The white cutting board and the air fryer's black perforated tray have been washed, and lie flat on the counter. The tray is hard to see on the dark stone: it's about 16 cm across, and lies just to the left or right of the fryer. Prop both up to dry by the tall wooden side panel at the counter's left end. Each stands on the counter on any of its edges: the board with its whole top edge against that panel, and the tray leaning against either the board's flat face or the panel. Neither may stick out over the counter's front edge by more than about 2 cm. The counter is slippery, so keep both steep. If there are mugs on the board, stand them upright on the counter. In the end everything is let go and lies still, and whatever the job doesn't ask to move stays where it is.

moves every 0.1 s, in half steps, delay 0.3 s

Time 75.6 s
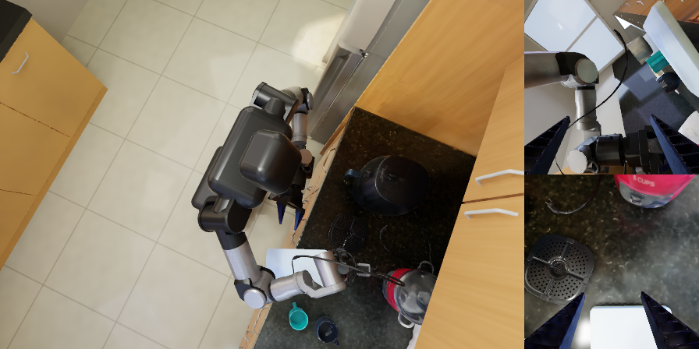C579 R589810219548588498495500400075e503774205 L530805255477491403561576479103e545810390

L508578451520486530500e509512448
L506578452519484528500e512508444
L506574454516484526500e511508443
L502568456513484525500e508506442
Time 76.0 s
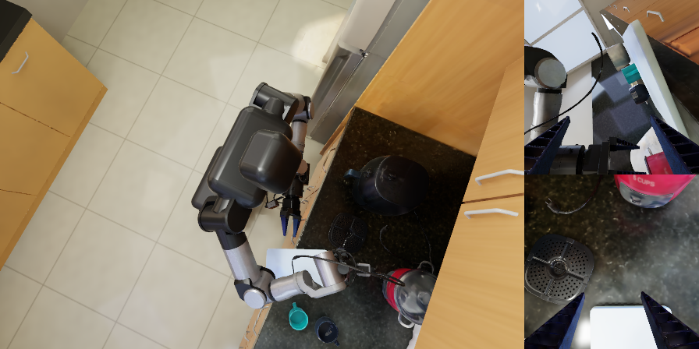C579 R589810219548588498495500400075e503774205 L533819245487502401544590496103e547813381

L502562461512484523500e507504440
L501552463508484520500e505502441
L503542467502482517500e504498442
L500530469498484514500e502496443
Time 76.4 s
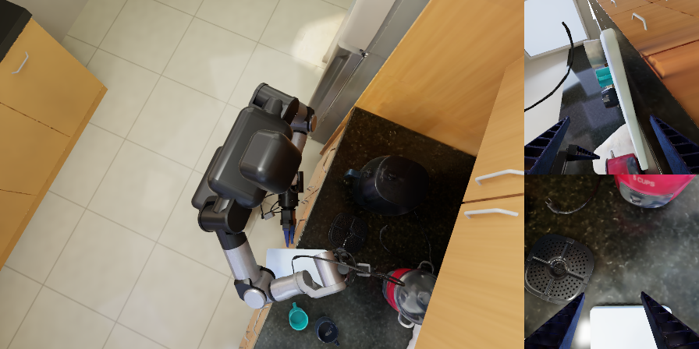C579 R589810219548588498495500400075e503774205 L534832235498510401524597509103e549814369

L500520473495488512500e502494447
L501510477491488509500e502494452
L499504480490490507500e499494455
L495496482490494507500e499494462
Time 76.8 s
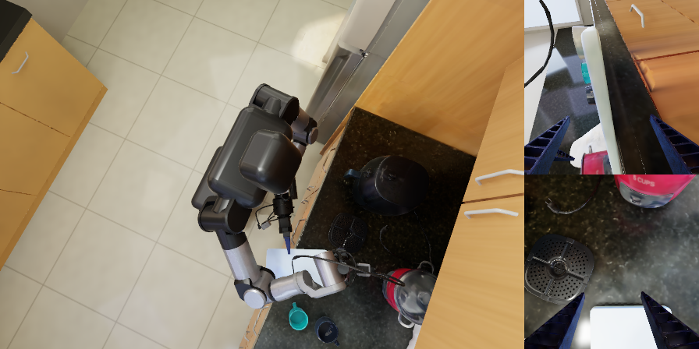C579 R589810219548588498495500400075e503774205 L534839228508511401509599512103e549814358

L500494487489496506500e500494469
L499492489490496503500e500494473
L499494494494496501500e499496480
L498496496e499498489
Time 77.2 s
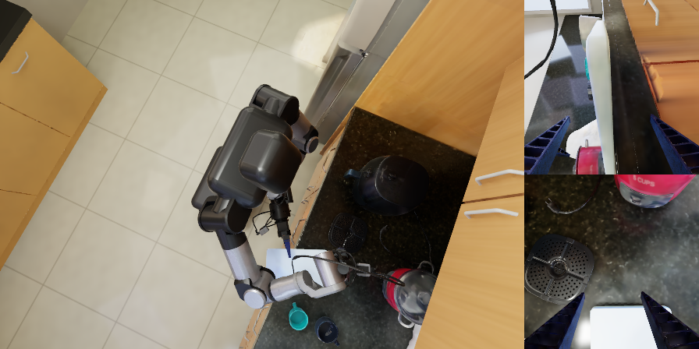C579 R589810219548588498495500400075e503774205 L534839224513504401501600504103e549813349

Le500498496
hold
hold
hold
